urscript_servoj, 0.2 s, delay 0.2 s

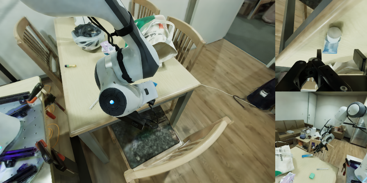R joints -11 34 -6 -124 99 143 -138, 578 -91 78, 52 43 -73, -57 82 8, 59. Camera 361 -421 590, 31 55 -78, 87 -49 0
servoj([-0.1950, 0.5896, -0.1017, -2.1644, 1.7198, 2.4994, -2.4134])
rq_move(82)

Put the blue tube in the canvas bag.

servoj([-0.1598, 0.6296, -0.1008, -2.1502, 1.7915, 2.5529, -2.5249])
rq_move(71)
